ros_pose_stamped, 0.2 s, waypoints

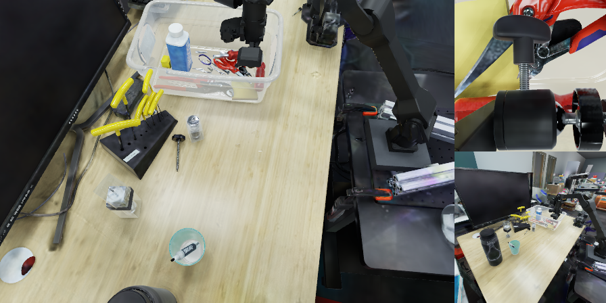R 401 -219 77, -4 2 -100, -7 -100 -2, 47. Camera 429 404 701, 3 -45 -89, -100 -7 0
pose: {position: {x: 0.4011, y: -0.2186, z: 0.0771}, orientation: {x: -0.999, y: 0.035, z: 0.020, w: 0.009}}
gripper: {position: 0.0473}

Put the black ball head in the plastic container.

pose: {position: {x: 0.4008, y: -0.2192, z: 0.0751}, orientation: {x: -0.999, y: 0.034, z: 0.019, w: 0.014}}
gripper: {position: 0.0026}
